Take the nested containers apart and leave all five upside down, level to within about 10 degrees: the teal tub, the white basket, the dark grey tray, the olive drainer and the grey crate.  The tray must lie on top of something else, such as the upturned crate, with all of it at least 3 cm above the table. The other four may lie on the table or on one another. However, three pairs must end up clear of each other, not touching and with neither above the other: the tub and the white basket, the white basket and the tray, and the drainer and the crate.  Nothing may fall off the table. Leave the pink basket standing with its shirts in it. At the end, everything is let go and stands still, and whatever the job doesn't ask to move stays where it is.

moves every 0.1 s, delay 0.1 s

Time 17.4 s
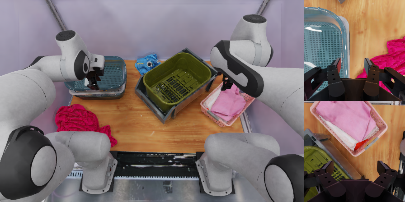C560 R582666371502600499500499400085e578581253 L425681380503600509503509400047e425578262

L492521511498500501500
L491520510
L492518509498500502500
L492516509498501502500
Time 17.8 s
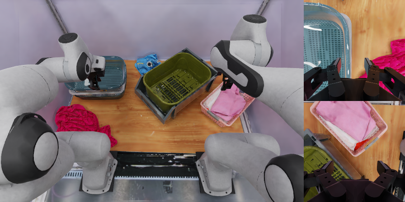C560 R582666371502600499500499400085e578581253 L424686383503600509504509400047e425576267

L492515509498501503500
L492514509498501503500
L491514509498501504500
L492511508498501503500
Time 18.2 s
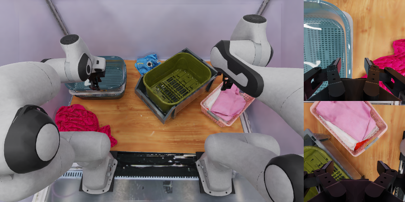C560 R582666371502600499500499400085e578581253 L423688384502600509504509400047e426575271

L493509507498501503500
L494507506498501503500
L494506505498501503500
L494506504499501503500
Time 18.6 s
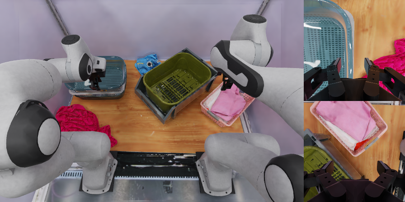C560 R582666371502600499500499400085e578581253 L423689385502600508504508400047e426575273

L494506503
L495505503
L497504503
L499502502
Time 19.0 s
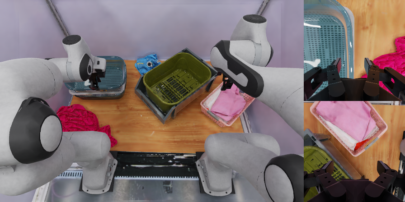C560 R582666371502600499500499400085e578581253 L422690385500600508503508400047e426575274

hold
hold
hold
hold
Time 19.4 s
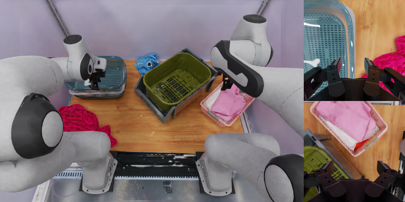C560 R582666371502600499500499400085e578581253 L421691386499600507503507400047e426574276

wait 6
L501507501500499499500
L501515503
L501516502
L501522502499499499500
L502525502
L502526502
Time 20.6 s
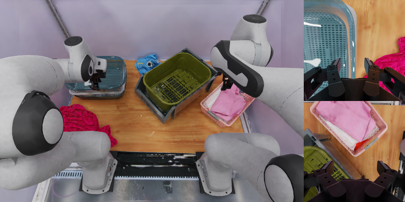C560 R582666371502600499500499400085e578581253 L421694387499600508503508400047e426574278

L502521501
L502519501
L502517501
L502516500
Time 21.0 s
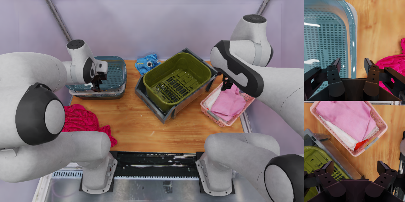C560 R582666371502600499500499400085e578581253 L421697387499600508504508400047e426573282

L502517500
L502518500
L502517500
L502514499
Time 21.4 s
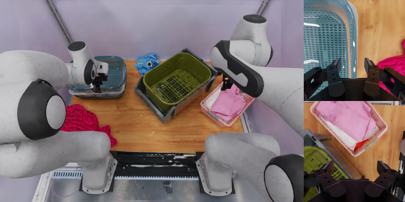C560 R582666371502600499500499400085e578581253 L421700388499600508504508400047e426573285

L502511499
L502508499
L502507499
L502507499
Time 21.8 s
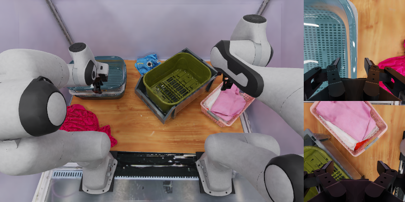C560 R582666371502600499500499400085e578581253 L421702388499600508504508400047e426573286

L502507499
L502505500
L501503500
hold
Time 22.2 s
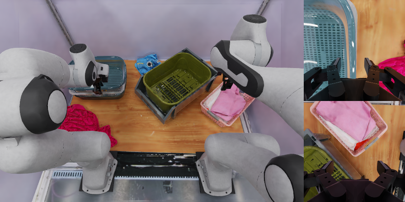C560 R582666371502600499500499400085e578581253 L421703387499600507504507400047e426573287

hold
L501498501
L501498501
L501498501
L502498501
L502498501
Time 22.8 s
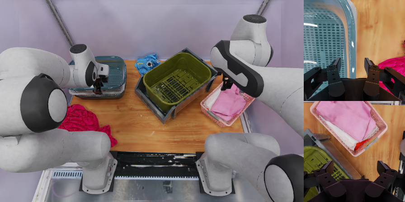C560 R582666371502600499500499400085e578581253 L421704387499600507504507400047e426573288

L501498501
L501498501
hold
hold
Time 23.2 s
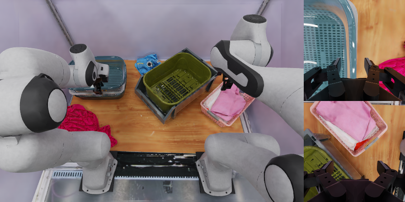C560 R582666371502600499500499400085e578581253 L422703388500600507504507400047e426573288

hold
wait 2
L500500499500500500460
L500500499500500500460
L500500499500500500460
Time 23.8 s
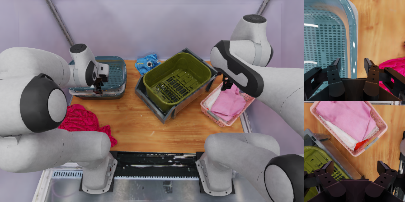C560 R582666371502600499500499400085e578581253 L422703388500600507504507400031e426573288

L500500499500500500469
L500500499500500501482
L500500498500500501482
L500500498500500501482
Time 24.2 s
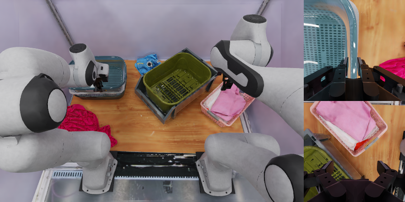C560 R582666371502600499500499400085e578581253 L422703388500600507505507400018e426573288

L500500498
L500500498
L500500498
L500500498
L507500504500493501490
L514500510500487501490
L519500516500482501490
L520501521499479500490
L517502526499478500490
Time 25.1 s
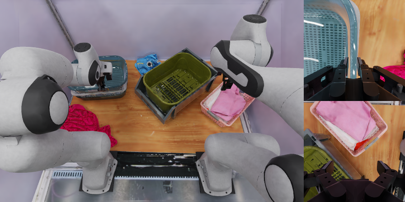C560 R582666371502600499500499400085e578581253 L427702389499600508516508402017e427573288

L513504530498477500490
L510506533497477500490
L506508534497477500490
L502509536497477500490
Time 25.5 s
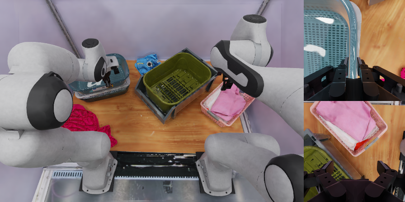C560 R582666371502600499500499400085e578581253 L433700395498600509537509408016e428573292

L499510536497476501490
L497510536496476501490
L496511535496476501490
L494511535496477501490
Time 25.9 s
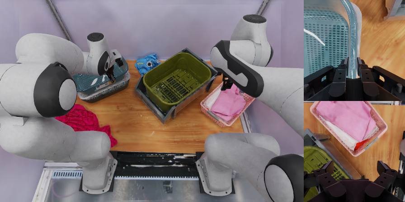C560 R582666371502600499500499400085e578581253 L436700403497600509557509418016e429574300

L492512534496477501490
L490512534497477501490
L488513535497476501490
L485513535497476501490
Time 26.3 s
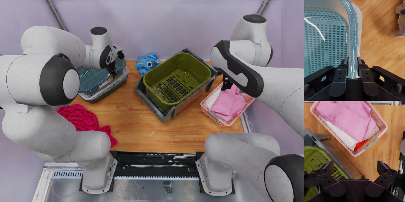C560 R582666371502600499500499400085e578581253 L437700412495600507576508435016e428575308

L484513536497476500490
L481513537497476500490
L478514538497476501490
L475514538497476501490
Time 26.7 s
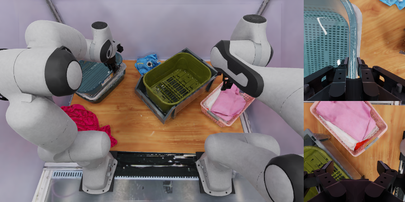C560 R582666371502600499500499400085e578581253 L435699419495600506587507451016e428577314

L473515538497476501490
L470515538497476501490
L468515539497476501490
L466516537496478502490
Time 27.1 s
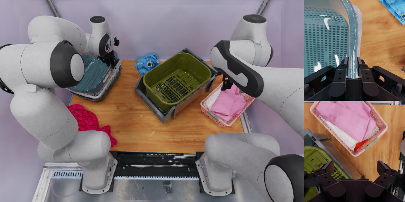C560 R582666371502600499500499400085e578581253 L431699429495600504597506475016e426580322

L467516534497480502490
L469516530497483502490
L475516521497488502490
L477516517497490502490
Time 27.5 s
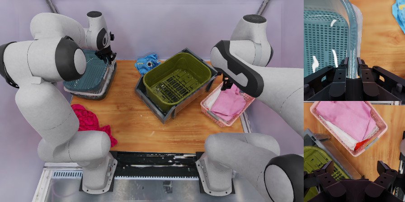C560 R582666371502600499500499400085e578581253 L426699436495600503599506490016e425582328

L478516515497491502490
L478516514497491502490
L478516513497491502490
L478516513497492501490
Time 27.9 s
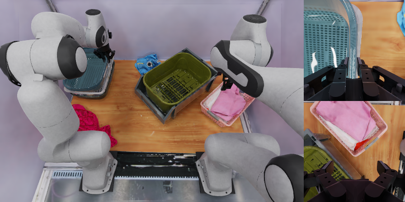C560 R582666371502600499500499400085e578581253 L423699439494600503600506498016e425584331

L478516512497492501490
L478516512497492501490
L480516511497494501490
L483516509497495501490
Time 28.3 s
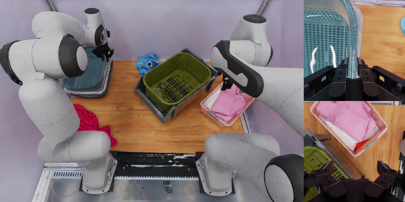C560 R582666371502600499500499400085e578581253 L421699442494600502600506504016e424585332

L485516507497496501490
L486516505497497501490
L486516505497497501490
L486516504497498501490
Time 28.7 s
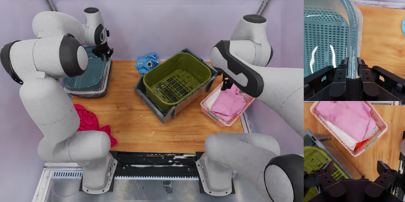C560 R582666371502600499500499400085e578581253 L420699443494600502600506505016e424585333

L487516504497498501490
L488515503497499501490
L489515502
L489515502
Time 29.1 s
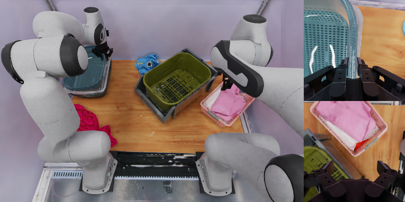C560 R582666371502600499500499400085e578581253 L420699443494600501600506506016e424586334

L489515502
L489515502
L489515502
L489515502
L489515502
L489515502
L489515502
L486515502
L483515502
L480515502
L480515501
L482515501
L484515501
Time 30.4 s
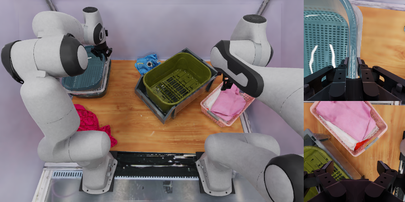C560 R582666371502600499500499400085e578581253 L418699443494600501600506507016e424586334

L486515501
L487515501
L487515501
L488515501
L488515501
L487515501
L488515501
L488515501
L487515501
L488515501
L488515501
L487515501498500501531
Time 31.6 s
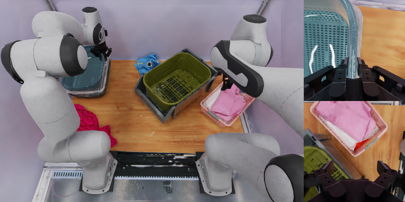C560 R582666371502600499500499400085e578581253 L418699443494600501600506507016e423586335

L487515501498500501531
L488515501498500501531
L489513501498501501522
L493506504499501500508
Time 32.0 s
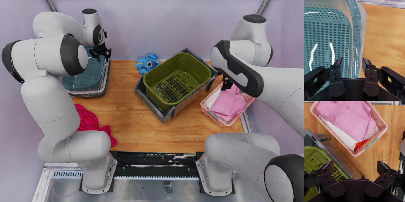C560 R582666371502600499500499400085e578581253 L415704442493600498599507508047e423587336

L497497506
L499492506
L501491504
L501494500
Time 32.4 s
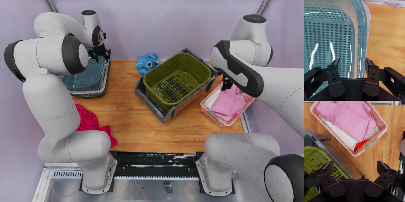C560 R582666371502600499500499400085e578581253 L414704444493600499600507508047e423588338

L501497497
L501499495
L501499495
L504481494500501501500
L506464493500502501500
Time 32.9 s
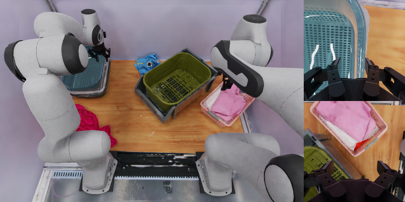C560 R582666371502600499500499400085e578581253 L414703444493600499600507507047e423588336

L514454486502509502500
L521450478504516504500
L527461470505522505500
L530474461505524505500
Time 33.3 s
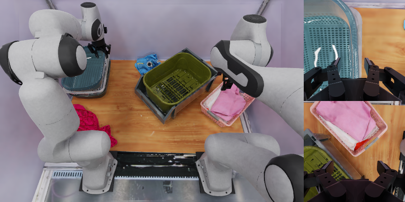C560 R582666371502600499500499400085e578581253 L419690443491600502599509494047e424584330

L531485457505525505500
L529491458506526505500
L528492459507526505500
L527491460508526505500
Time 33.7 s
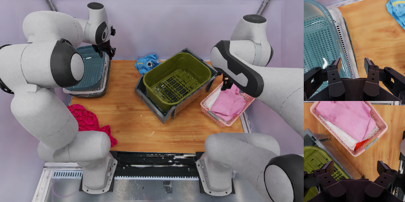C560 R582666371502600499500499400085e578581253 L428686433487599508594515469047e427578318

L527490461508526505500
L527489461508527505500
L528488460508527505500
L528488461508527505500
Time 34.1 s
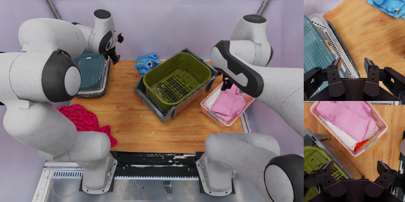C560 R582666371502600499500499400085e578581253 L437684424486597518581522445047e429575306

L528487461508526505500
L527487461508526504500
L527487461508526504500
L527488461508526504500
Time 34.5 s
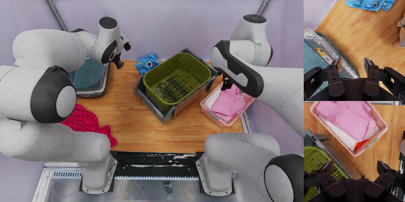C560 R582666371502600499500499400085e578581253 L445681416486596525565528429047e429573295

L527488461508526504500
L527488461508526504500
L527490463507527504500
L528492465506527503500
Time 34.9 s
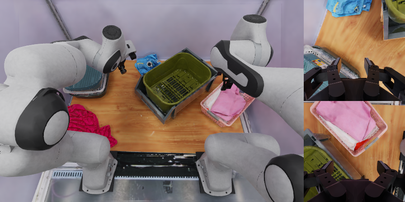C560 R582666371502600499500499400085e578581253 L454678405490594534538535415047e428574282

L528496468505527502500
L529500470503527500500
L529503472501527499500
L530505473500526498500
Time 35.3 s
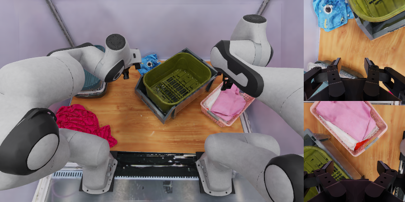C560 R582666371502600499500499400085e578581253 L463678398496592538510538408047e425574276

L532506473499526497500
L533506473499526497500
L533506473499526497500
L533505473499526496500
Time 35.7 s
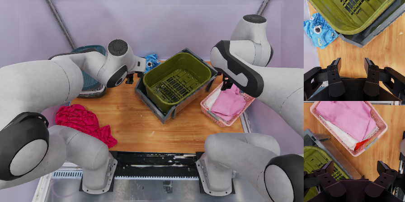C560 R582666371502600499500499400085e578581253 L471680392503593536486536408047e421575275

L533505473499526496500
L533505473498526496500
L532505473498526496500
L533505474498526497500
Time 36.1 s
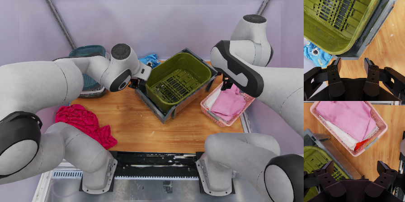C560 R582666371502600499500499400085e578581253 L480682386511594532460534415047e418575277

L531506475498524497500
L528506478498521496500
L524506481498517496500
L516505487498511496500
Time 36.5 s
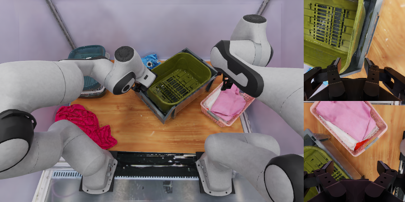C560 R582666371502600499500499400085e578581253 L490684379518595527437532429047e414575279

L513505490498508496500
L512505492498507497500
L512506492498507497500
L513506492497506497500
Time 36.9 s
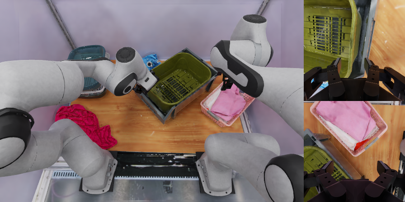C560 R582666371502600499500499400085e578581253 L492684377520595525431532435047e413575281

L513507492497506497500
L513507492497506497500
L512507493497505497500
L510507495497503497500
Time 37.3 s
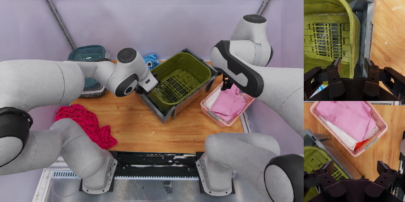C560 R582666371502600499500499400085e578581253 L495684375522595523426532441047e412575281

L507507497497501497500
L505507499497500497500
L505507500497499497500
L505506500497499497500
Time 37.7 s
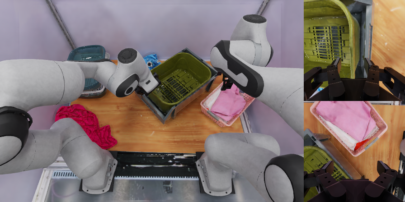C560 R582666371502600499500499400085e578581253 L496684374523595522425532442047e412575282

L505506499497498497500
L505505500498499498500
L504504501
L503502502
